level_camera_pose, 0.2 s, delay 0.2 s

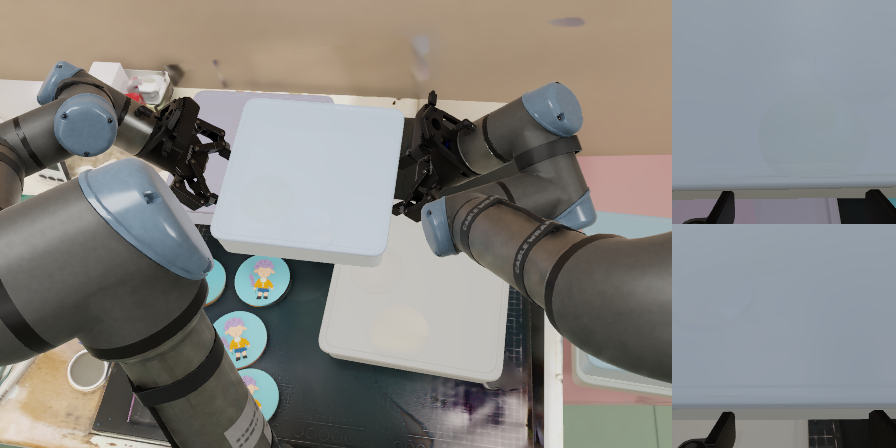R 24 876 568, -68 72 11, 15 0 99, 87. L -244 873 591, 68 73 -10, -16 1 -99, 87. Camera 987, -7 86 50, 100 8 0
R506719392432572511515500599087 L439718398568573490484501401087

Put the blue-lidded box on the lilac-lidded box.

R499718398431572511515499599088 L433718403568572490484500401087
